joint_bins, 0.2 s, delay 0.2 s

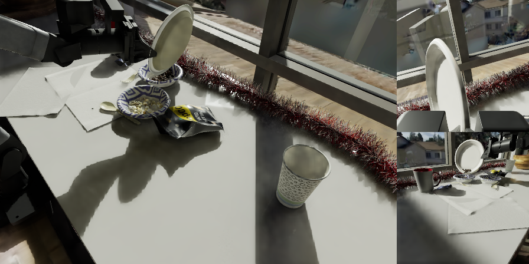R joints 12 77 40 29 24 13, 423 30 152, 97 -20 -13, -22 -96 -17, 5. Camera 58 -543 476, 51 53 -67, 74 -67 3

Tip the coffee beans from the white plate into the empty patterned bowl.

130 128 127 130 130 125 0
